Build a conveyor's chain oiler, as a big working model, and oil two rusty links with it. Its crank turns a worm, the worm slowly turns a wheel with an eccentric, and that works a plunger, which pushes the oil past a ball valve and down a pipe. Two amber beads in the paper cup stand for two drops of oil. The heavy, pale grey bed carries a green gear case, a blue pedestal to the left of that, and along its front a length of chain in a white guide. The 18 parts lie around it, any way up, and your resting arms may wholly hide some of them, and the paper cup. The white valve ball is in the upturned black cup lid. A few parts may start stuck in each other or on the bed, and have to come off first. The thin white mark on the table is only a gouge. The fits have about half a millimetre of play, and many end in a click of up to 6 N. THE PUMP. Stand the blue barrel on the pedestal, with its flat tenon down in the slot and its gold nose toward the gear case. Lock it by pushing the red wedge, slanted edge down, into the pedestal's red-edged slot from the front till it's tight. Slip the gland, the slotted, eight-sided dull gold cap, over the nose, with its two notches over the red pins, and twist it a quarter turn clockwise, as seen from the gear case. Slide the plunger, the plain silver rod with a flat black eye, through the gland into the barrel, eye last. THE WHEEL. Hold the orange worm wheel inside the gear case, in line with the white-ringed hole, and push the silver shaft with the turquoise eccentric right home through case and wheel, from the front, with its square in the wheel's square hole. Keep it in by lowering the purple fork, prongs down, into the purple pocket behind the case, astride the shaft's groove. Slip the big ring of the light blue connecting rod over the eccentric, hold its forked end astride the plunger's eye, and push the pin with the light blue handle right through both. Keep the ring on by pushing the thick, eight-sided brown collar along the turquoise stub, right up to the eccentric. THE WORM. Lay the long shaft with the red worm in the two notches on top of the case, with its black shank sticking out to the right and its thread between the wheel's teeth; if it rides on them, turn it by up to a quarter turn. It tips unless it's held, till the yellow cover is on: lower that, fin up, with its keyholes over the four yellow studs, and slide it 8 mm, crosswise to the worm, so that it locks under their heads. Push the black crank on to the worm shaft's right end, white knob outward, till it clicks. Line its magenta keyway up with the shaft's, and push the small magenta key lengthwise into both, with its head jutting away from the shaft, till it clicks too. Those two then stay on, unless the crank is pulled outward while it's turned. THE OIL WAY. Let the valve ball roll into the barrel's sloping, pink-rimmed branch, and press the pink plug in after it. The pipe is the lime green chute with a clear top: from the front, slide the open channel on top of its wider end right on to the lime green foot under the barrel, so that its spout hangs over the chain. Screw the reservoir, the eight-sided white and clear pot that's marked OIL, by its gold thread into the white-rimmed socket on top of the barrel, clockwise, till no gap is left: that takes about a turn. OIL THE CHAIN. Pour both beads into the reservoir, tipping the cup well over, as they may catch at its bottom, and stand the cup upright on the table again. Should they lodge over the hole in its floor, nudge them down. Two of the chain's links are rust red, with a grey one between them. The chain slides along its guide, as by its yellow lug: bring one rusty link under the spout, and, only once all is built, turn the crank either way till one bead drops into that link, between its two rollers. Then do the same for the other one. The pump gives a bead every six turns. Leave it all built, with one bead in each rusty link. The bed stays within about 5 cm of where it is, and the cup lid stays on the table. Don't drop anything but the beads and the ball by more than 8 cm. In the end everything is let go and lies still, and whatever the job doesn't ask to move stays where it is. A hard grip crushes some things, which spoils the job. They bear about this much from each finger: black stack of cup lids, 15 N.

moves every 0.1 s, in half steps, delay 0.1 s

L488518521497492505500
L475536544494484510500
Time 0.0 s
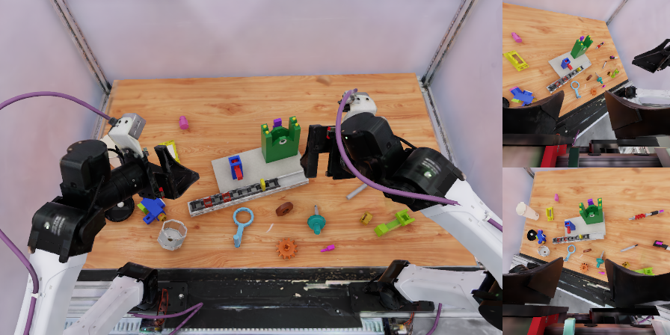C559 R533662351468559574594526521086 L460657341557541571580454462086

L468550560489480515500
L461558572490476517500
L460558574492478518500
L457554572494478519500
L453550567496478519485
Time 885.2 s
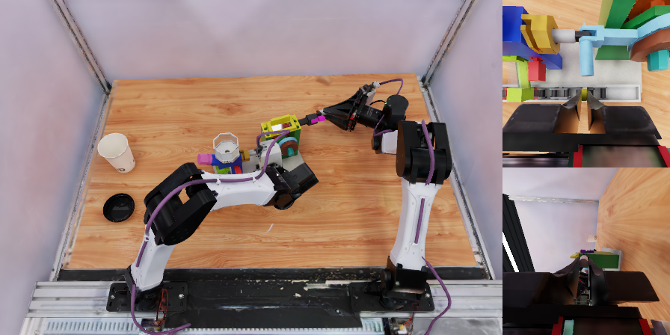C559 R548708421412499548501600503015 L504730374477561576596500528010

R489474499504492500490
R489474499504492500490
R489474499504492500490
R489476499504492500490
R491484495504492500490
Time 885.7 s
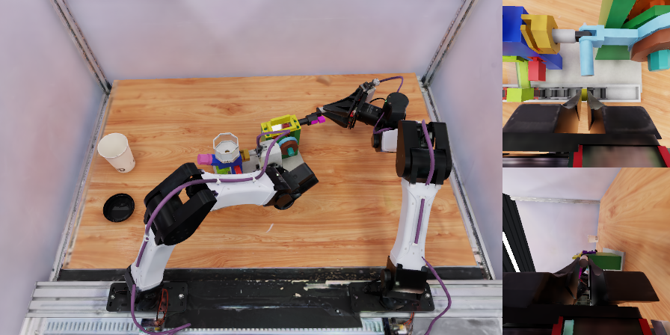C559 R548705422412498548500600504015 L504730374477561576596500528010

R492498493501494498490
R494510494
R494514494
R494512494
R494512494
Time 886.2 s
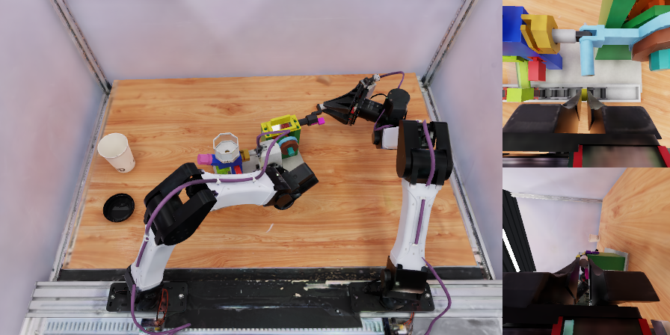C559 R548703422411498546500600505016 L504730374477561576596500528010

R494512494
R494512494
R494510494
R494510494
R496508495
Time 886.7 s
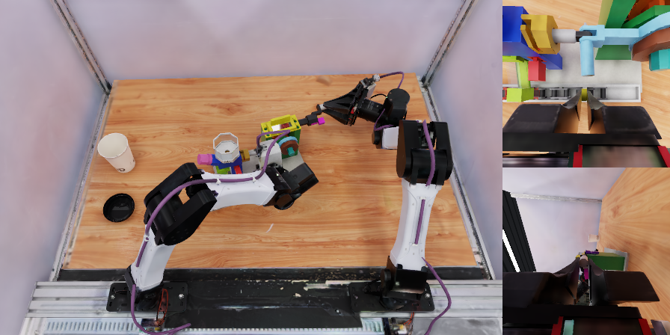C559 R548703422411498546500600505015 L504730374477561576596500528010

R496508495
R496508495
R496506495
R496506495
R495500493
R496492491
R500480484
R504470477
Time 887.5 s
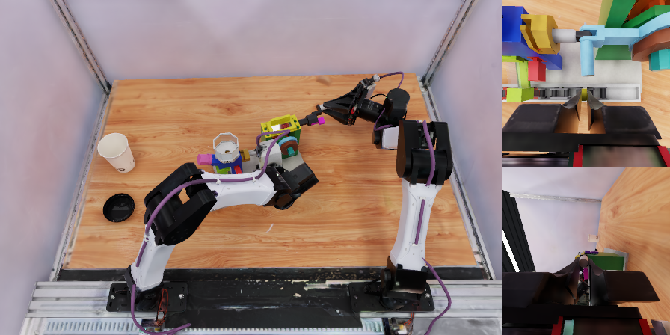C559 R548703422411499546501600505015 L504730374477561576596500528010

R508464461
R512464447
R516484435
R519502430496496502490
R519526435496494502490
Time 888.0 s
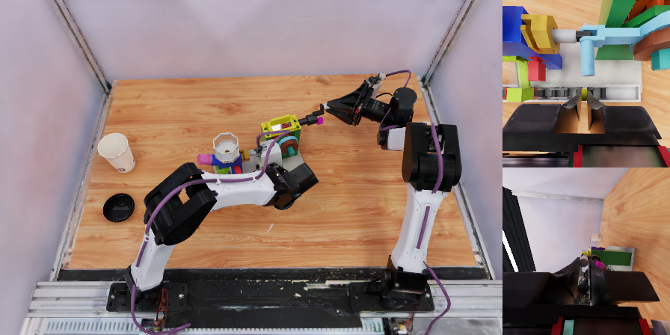C559 R549697416412498547501600506016 L504730374477561576596500528010

R516542440497494501490
R511560456495494502490
R509572468495496502490
R500578491495496502490
R493588508495496502490
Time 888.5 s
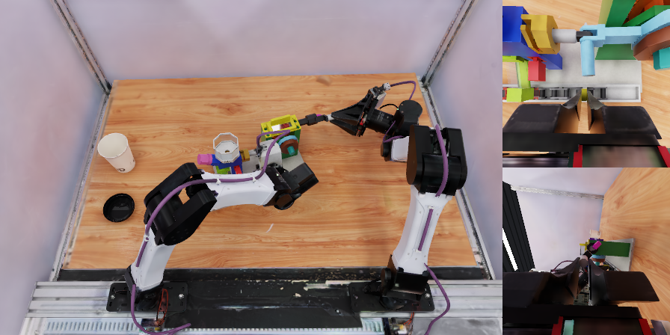C559 R552700409411497546501600507015 L504730374477561576596500528010

R486584529493498501490
R479568550
R475528564
R473500568
R475474564502506501490
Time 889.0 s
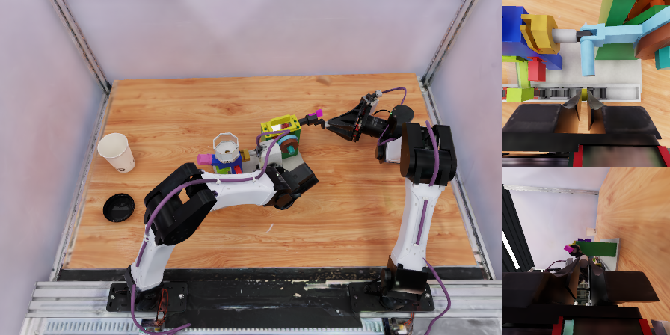C559 R551711413410499543501600504015 L504730374477561576596500528010

R476456558503506502490
R482436540503506502490
R487420527507506504490
R495412502508504502490
R501406482510502503490
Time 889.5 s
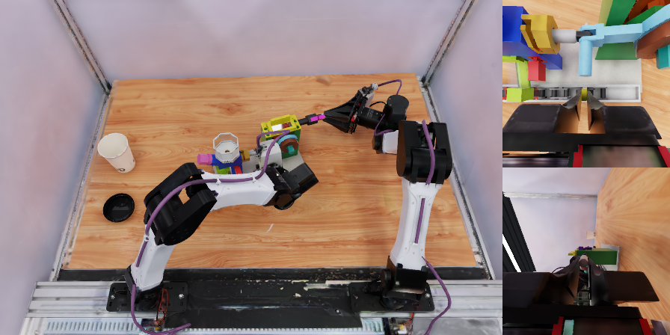C559 R549710419410501545502600500015 L504730374477561576596500528010

R508408461510500503490
R513412441512498502490
R517422425516492504490
R520432412519484504490
R519444414522476506490
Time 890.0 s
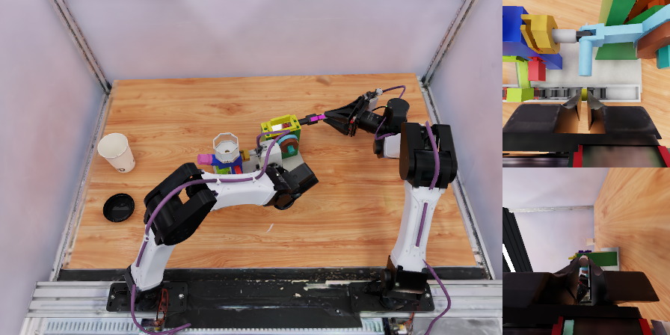C559 R550711417416506554503600493015 L504730374477561576596500528010

R515450428525476505490
R506468462526482503490
R498494483519488504490
R491512504512490502490
R485524522510492503490
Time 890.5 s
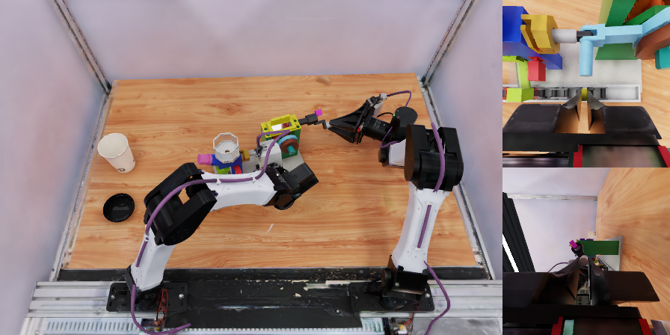C559 R552709410413501549502600501016 L504730374478561576596500528010

R480518539506492501490
R477510553503494502490
R477486553
R477472553
R480452539
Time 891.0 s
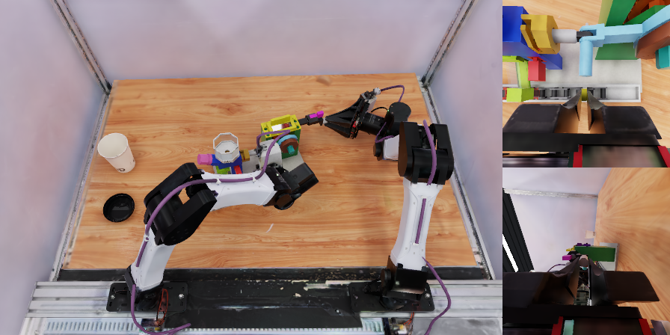C559 R550711417411500545501600503015 L504730374478561576596500528010

R485436531
R493426508
R499416490
R505416471505500503490
R511418449507498504490
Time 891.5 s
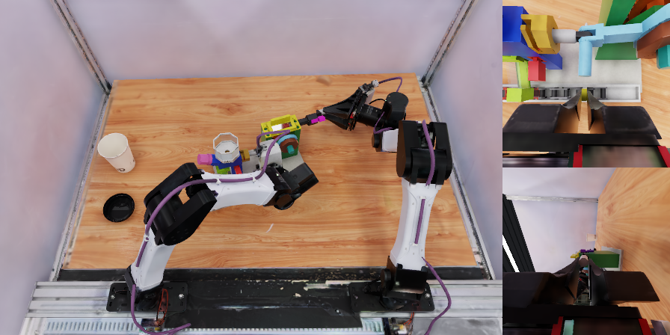C559 R548706421412501547502600502016 L504730374478561576596500528010

R518448427505492503490
R520484415501488503490
R519528430496490502490
R517548441494494503490
R512564459495494502490
